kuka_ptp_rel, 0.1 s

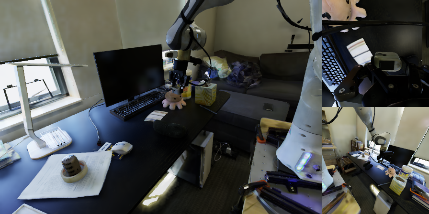R joints 2 17 -21 -123 22 141 -103, 557 -169 184, 10 10 -99, -93 35 -6, 61. Camera 154 598 499, 51 -74 -44, -84 -54 -5

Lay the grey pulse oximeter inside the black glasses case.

PTP_REL {A1 0.52, A2 0.55, A3 2.05, A4 -1.44, A5 0.54, A6 1.57, A7 -2.18}
GRIP(20.4)
